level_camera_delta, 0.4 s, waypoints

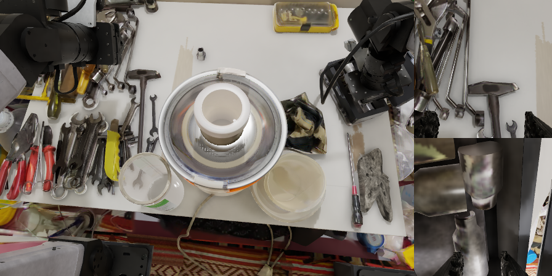R 350 559 286, 34 94 -1, 93 -33 18, 26. L -213 414 340, 6 78 62, 100 0 -9, 56. Camera 600, -4 94 33, 100 4 0

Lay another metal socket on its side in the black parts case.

R467442506503487509499 L500500500500500500501
